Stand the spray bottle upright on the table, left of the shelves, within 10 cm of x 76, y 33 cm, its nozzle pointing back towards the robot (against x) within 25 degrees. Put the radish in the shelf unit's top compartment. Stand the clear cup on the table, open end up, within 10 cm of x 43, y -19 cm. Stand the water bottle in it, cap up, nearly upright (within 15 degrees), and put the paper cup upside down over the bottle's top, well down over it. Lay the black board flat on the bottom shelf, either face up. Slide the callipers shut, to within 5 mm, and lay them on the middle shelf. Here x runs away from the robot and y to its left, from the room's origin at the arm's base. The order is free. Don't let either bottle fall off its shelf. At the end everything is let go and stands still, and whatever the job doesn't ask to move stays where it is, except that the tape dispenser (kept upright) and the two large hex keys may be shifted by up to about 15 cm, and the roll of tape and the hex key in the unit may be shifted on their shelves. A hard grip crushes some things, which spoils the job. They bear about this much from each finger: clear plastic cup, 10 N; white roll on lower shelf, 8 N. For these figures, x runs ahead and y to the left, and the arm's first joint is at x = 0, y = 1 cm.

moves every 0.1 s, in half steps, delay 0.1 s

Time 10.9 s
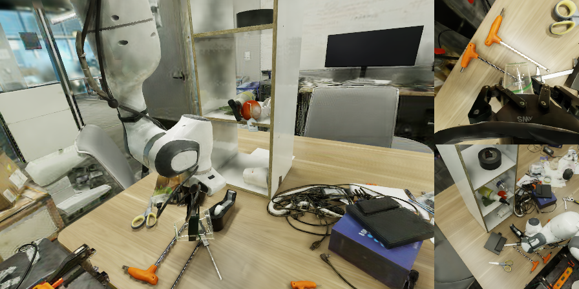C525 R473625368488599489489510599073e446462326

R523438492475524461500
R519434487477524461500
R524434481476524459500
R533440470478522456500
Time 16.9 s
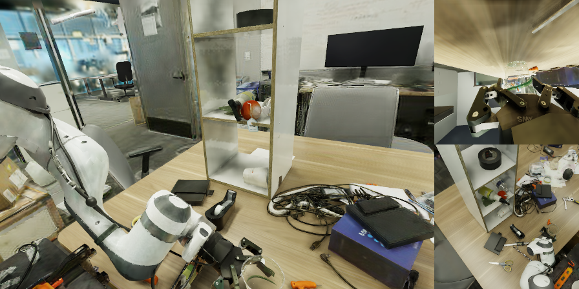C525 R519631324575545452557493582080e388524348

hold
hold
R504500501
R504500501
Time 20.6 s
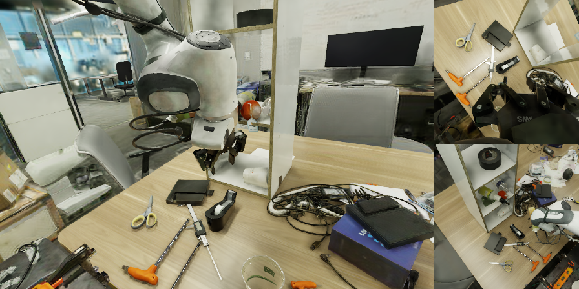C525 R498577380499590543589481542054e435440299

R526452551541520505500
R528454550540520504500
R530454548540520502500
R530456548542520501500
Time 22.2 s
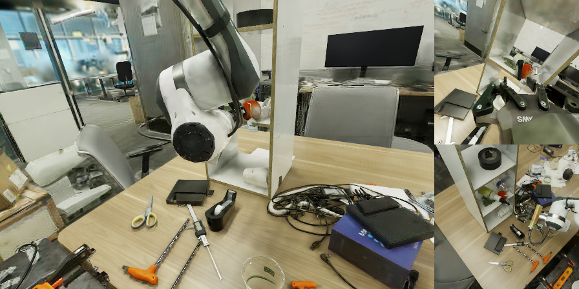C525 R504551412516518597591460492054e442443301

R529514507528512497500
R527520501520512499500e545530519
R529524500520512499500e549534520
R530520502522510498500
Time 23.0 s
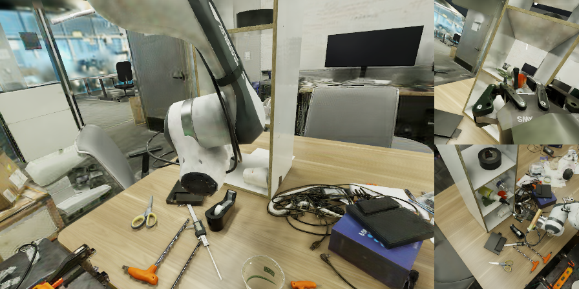C525 R505548415518490598588457479054e451450307

R527528501502510506500
R527524499499508504500
R526522497499508504500
R524524496499508504500
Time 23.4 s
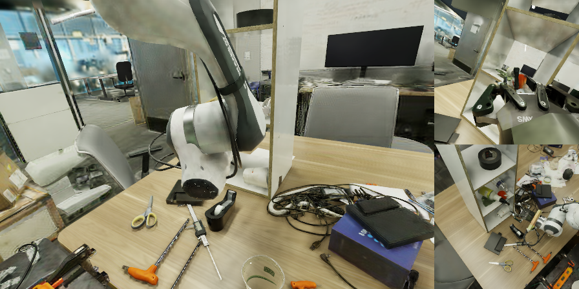C525 R506548416518488597588457478054e453452308

R522524496499508504500
R514520498499506504500
R506512500
R501504502
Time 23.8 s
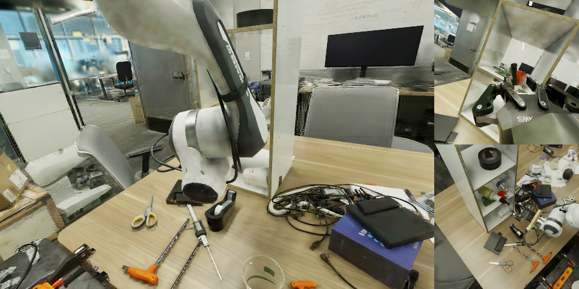C525 R509551415522488597588459475054e454454309

hold
R500496500
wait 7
R504494522499498496500
R508490545500498494500
R512486567499496490500
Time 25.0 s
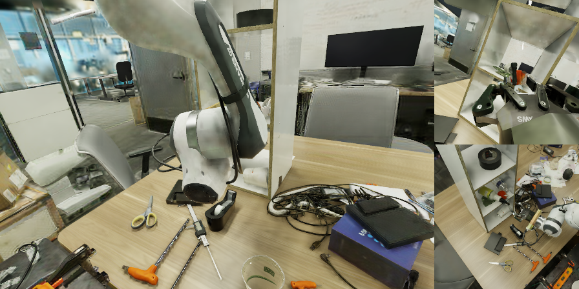C525 R509551416523487597587459474054e455454309

R512490584501496489500
R513498586500498492500
R512506582
R511512570
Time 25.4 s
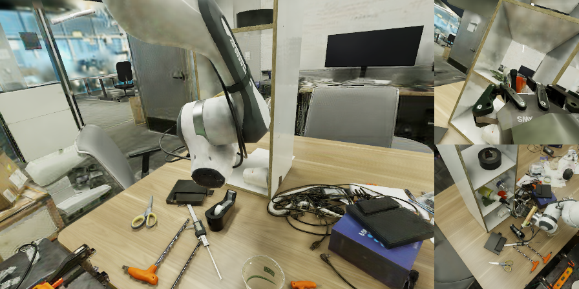C525 R511546426521486597586455475054e455455311

R510514559e522530519
R509514547e522528513
R510514537
R511514524
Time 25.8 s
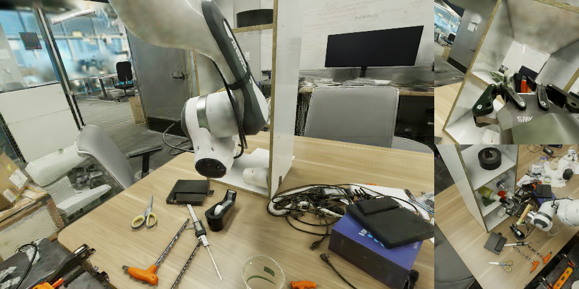C525 R512546433520486597585454475054e456458314

R511514518
R508514512
R505514511
R503514510498500501460
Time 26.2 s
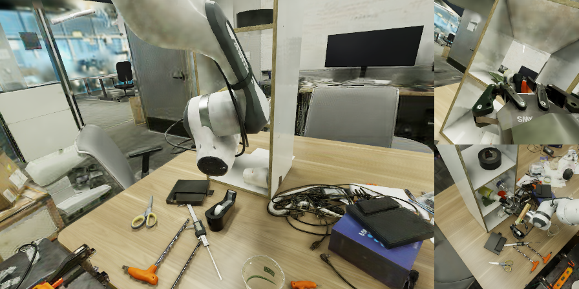C525 R513546435520486597585454475054e457459314

R503514510498500501460
R502512508500500500460
R502508506500500500460
R503504503500500500467
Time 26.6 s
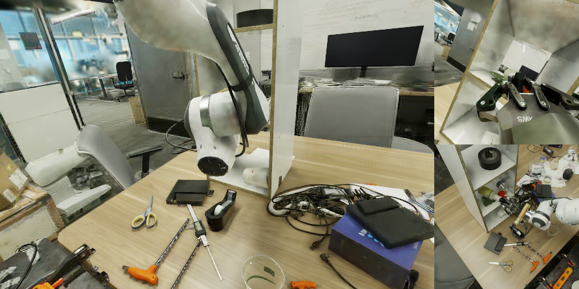C525 R513547436520486597585454475032e458460315

R502502499500500500469
R499502498500500500469
R499502498500500500469
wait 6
R499480498
R499460498
R499440498
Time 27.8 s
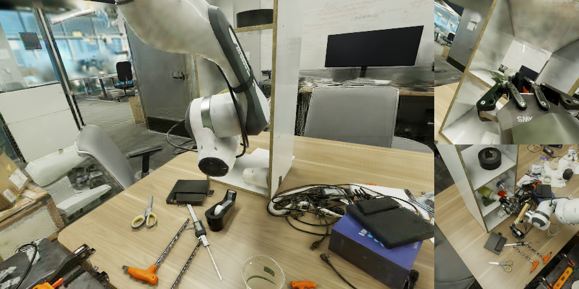C525 R513548436521486597585454475032e458460315

R499422498
R497428497e478460466
R495442495e484468471
R492460494
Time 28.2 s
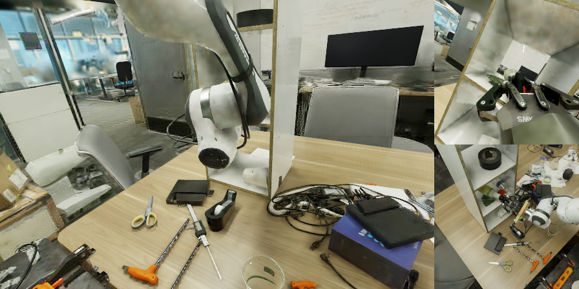C525 R514542437521486597585453475032e457458313

R492474492
R490480492
R488480493
R488480493
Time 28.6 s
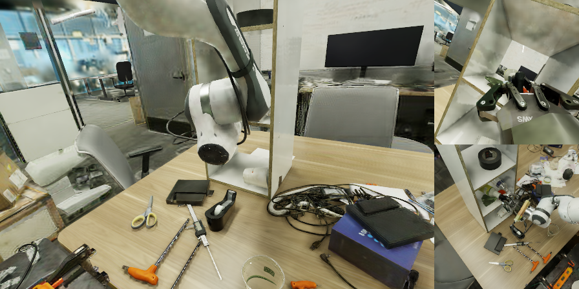C525 R514540437521486597585453475032e456457311

R490482494
R494486493
R499494496
hold
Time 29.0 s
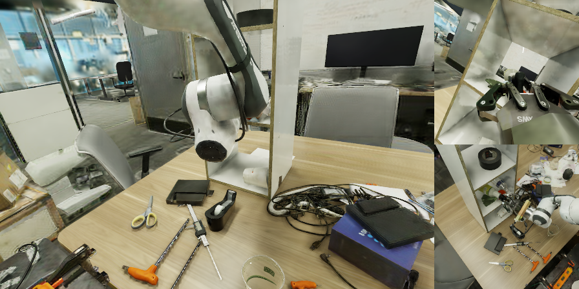C525 R513537436521486597585454475032e455455310

hold
R501504502
R501504502
R501504504
R501504504
R501504504
R501504504
R503502503
R503502503
R503502503
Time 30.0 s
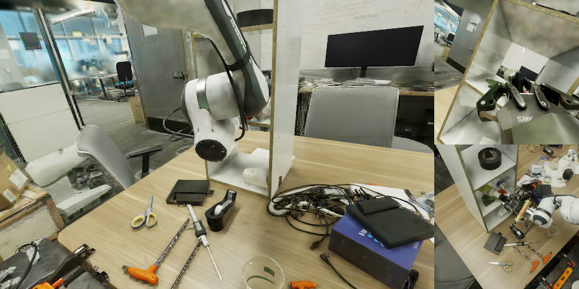C525 R513537436521486597585454475031e455454310

R488498478
R470494452
R462492438
R449480421500498494490
R443468412499496488490
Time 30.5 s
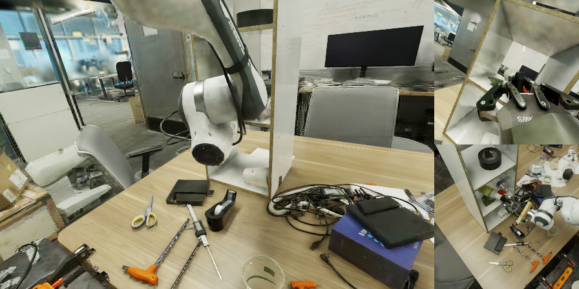C525 R510540432520488597586455476031e454453309

R452464424493492473490
R463462440487490460490
R475462455485486452490
R480466464483486446490
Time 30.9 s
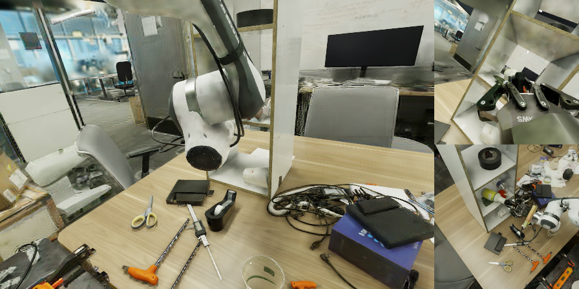C525 R505538424514490599582446483031e450448304

R483470469481486445490
R483472469483486445490
R483470469482486443490
R483468469484486442490
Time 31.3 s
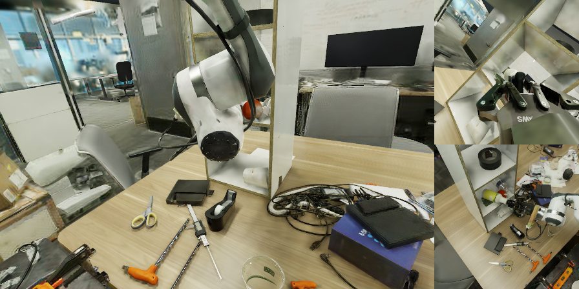C525 R504535420503497600567426495031e447445300

R483466469486484442490
R483464469486484442490
R483462469489484443490
R483462469491484442490
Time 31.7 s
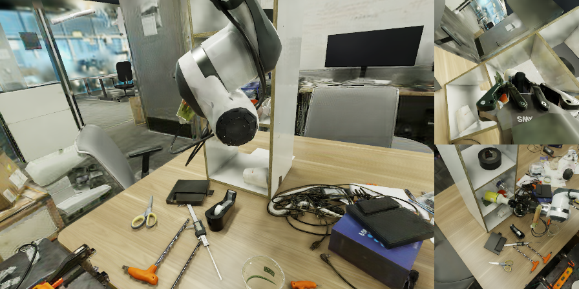C525 R502531416493506600543410508031e444442296

R481460468492482442490
R481460468492482442490
R481460468494482441490
R479460468496480441490
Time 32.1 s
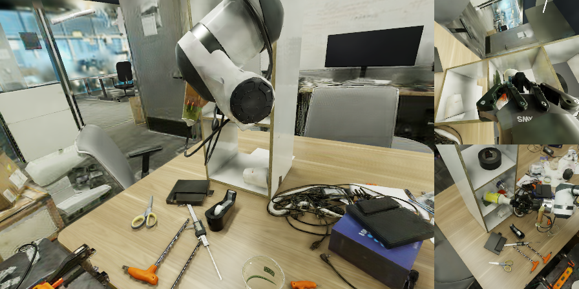C525 R500528413486513598520403515031e440440293

R479460468496480441490
R479462468498480440490
R479462468498480440490
R479462470501478442490
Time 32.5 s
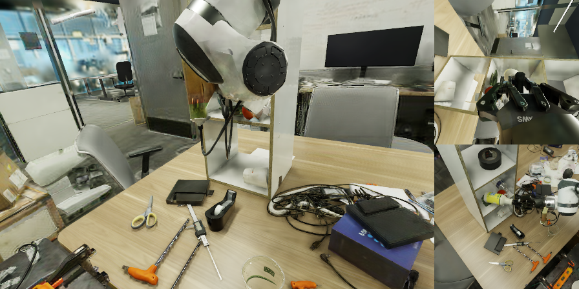C525 R498524410479520596492402519031e436438290

R478462471501478442490
R478462473503478441490
R477464475503478441490
R477464475503476441490
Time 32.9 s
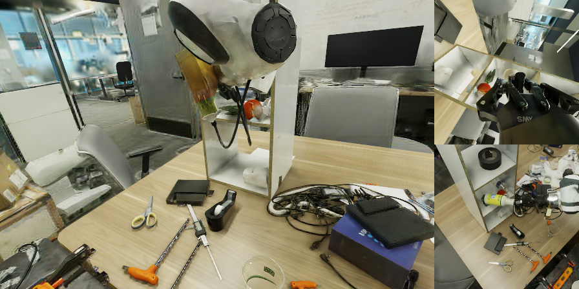C525 R495520406474528593465408518031e433436287

R475466478505476443490
R476468480505476443490
R476470482507474442490
R475474484507474442490
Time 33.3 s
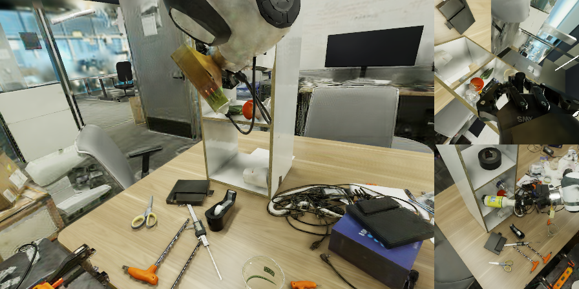C525 R493516404471535589441420512031e429435284

R472474487507474442490
R471476491507472442490
R468478496508472444490
R466480499508472444490
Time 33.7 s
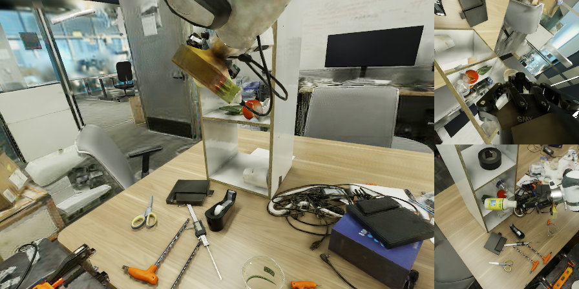C525 R490514401469541586422438502031e425434281

R468484503508470444490
R466486505508470444490
R467488509508470446490
R470488510509472450490
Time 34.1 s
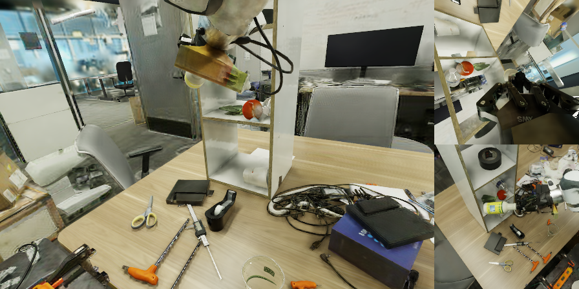C525 R486513401468548582410459489031e423433280

R474490509509476456490
R476492511508478461490
R478494512508480462490
R476494513508478461490
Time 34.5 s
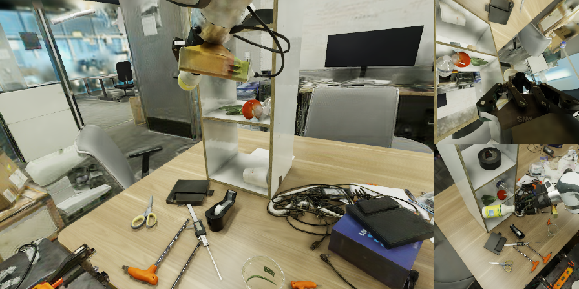C525 R484513402468552579405476478031e421433279

R480492510506482469490
R484490509505488480490
R489488505506492486490
R493488504506496490490
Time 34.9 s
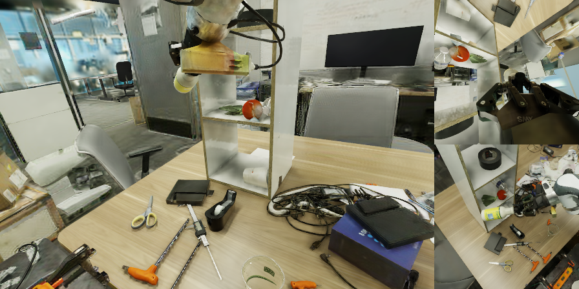C525 R482514403469555577405486472031e420433279

R493490504506496490490
R493490504506496490490
R493490504504496493490
R492492502
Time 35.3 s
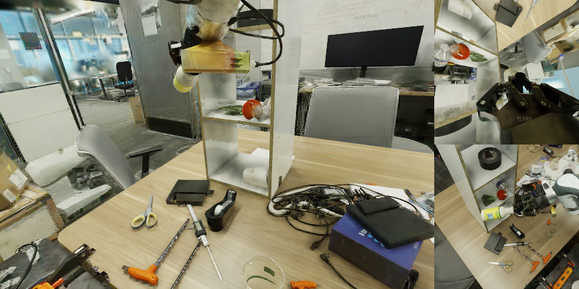C525 R482513403470555578405490470031e420433279

R494496502
hold
hold
R499504498
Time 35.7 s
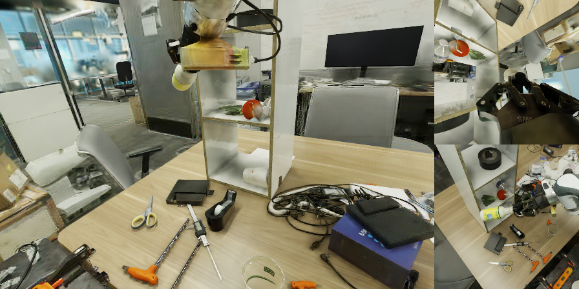C525 R481512404470555578405492469031e419433279

hold
hold
hold
R494502508503492487490
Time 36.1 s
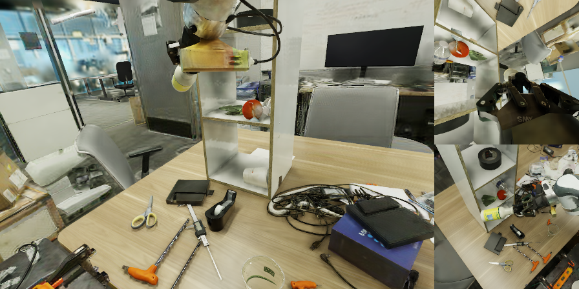C525 R481513403470555578405492469031e419433279

R485506514503484474490
R477512521504476462490
R471516524502472456490
R469524525500470454490
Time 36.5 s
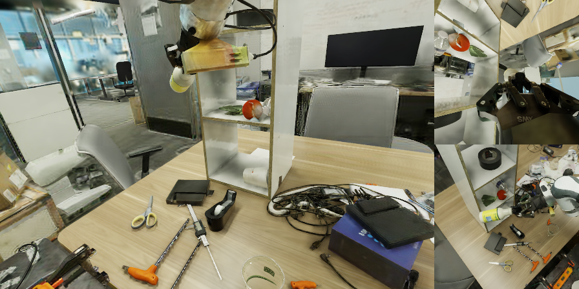C525 R479513406471557577408504462031e418433279

R471528524498468453490
R474532526498466453490
R475536532498466453490
R477542537498466453490
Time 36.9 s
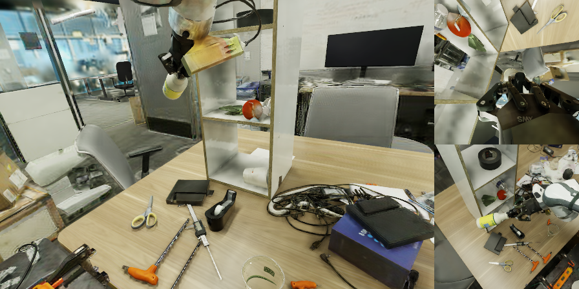C525 R474516410474562574418526449031e417433280

R479546543498466453490
R480552547498464453490
R481554553496464454490
R481556559496464455490
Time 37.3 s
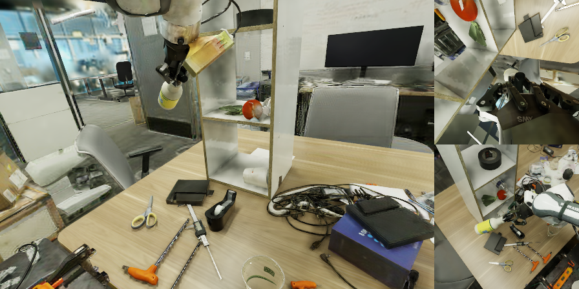C525 R469522414478568570436544437031e418433283

R483556567496464455490
R483558573497464457490
R484560577495464458490
R483564583495462458490
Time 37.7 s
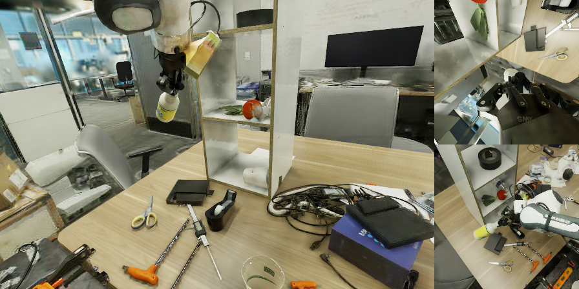C525 R464531422484575564462556426031e421435289

R484566585495462458490
R483570590493462458490
R483572592493464460490
R491554575495474472490
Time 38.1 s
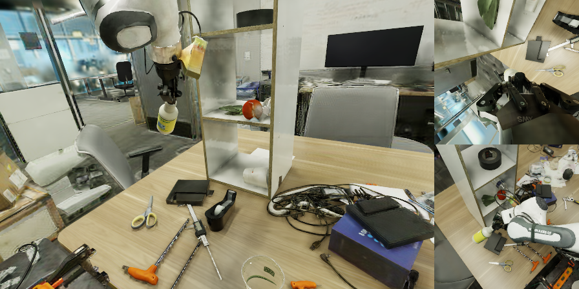C525 R460538430489580560487558420031e425437297

R491556575493476475490
R492560577493476473490
R498550567492482479490
R495558572492480477490
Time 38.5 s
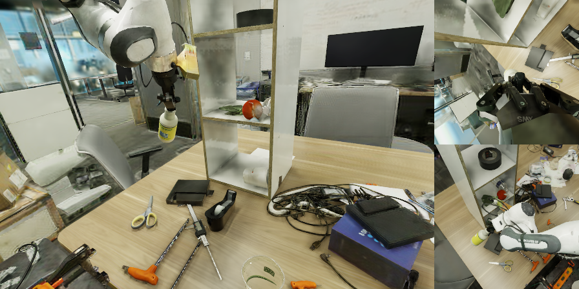C525 R456546438494583556510556418031e429441305

R494566576489478476490
R499556566492482479490
R497564571490482478490
R496570576489478474490
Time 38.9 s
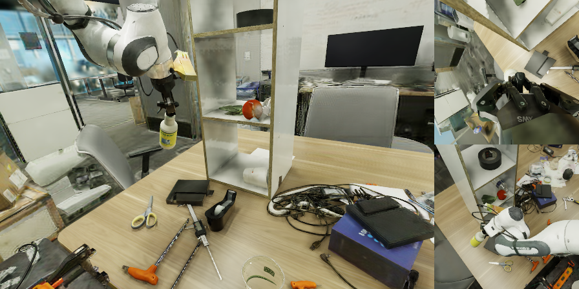C525 R453552445497585552527551418031e430446313

R499562566490482478490
R497570571485480477490
R497576573482478474490
R504566561484482478490
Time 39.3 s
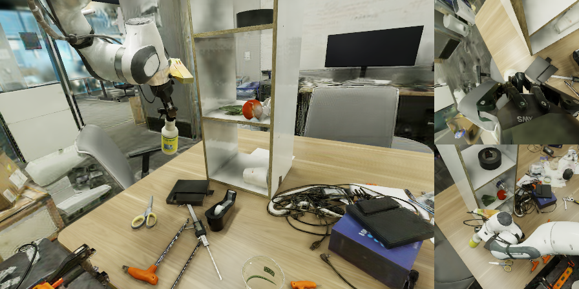C525 R451560453501587549543544421031e429452322

R501572566481480476490
R502578568476476473490
R508562554480482479490
R507566556479478477490
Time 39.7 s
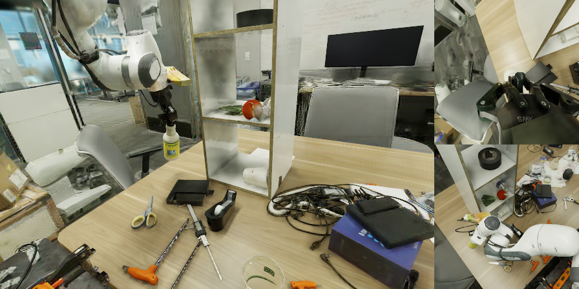C525 R448567461505590543558533425031e427459330

R509570558474472474490
R511572555469466471490
R509574556467462470490
R513570548470464473490
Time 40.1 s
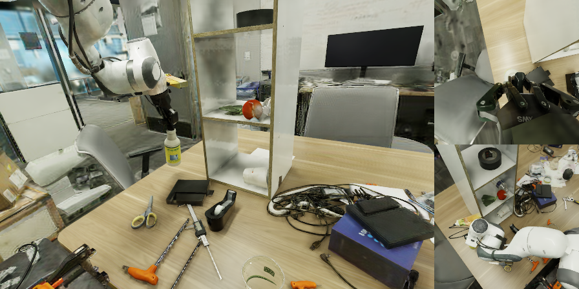C525 R446574467509593535571519432031e426468338

R517566539471468477490
R522562529478478481490
R526556520484486486490
R526552512489492489490
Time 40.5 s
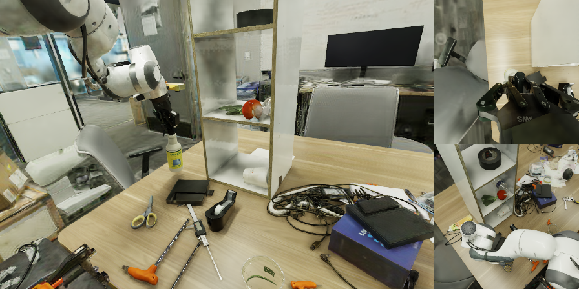C525 R444581472511596527582506443031e425478344

R524546506489496491490
R523542500491498490490
R520540499492500492490e510538514
R520538497492500492490e511534511
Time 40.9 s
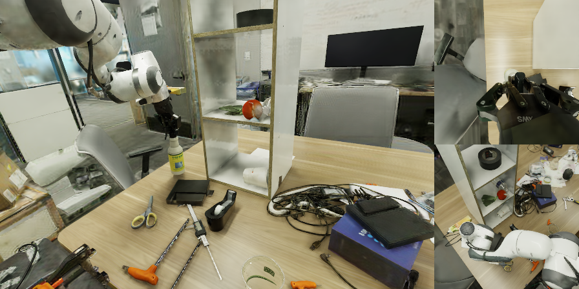C525 R445585473512596526584504446031e425482346

R518536497492502494490
R517532495493504496490
R519528495493506496490
R519524495493506496490
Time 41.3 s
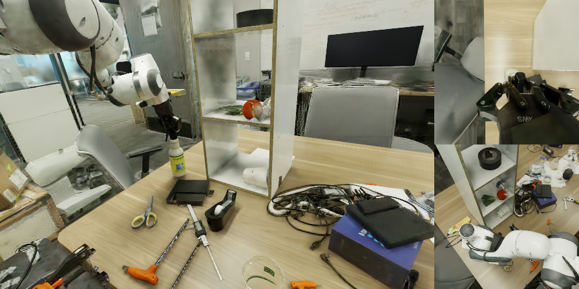C525 R445587473513596525585502447031e426484347

R519522495495506497490
R519520493495506497490
R519522493495506497490
R515520494495506497490
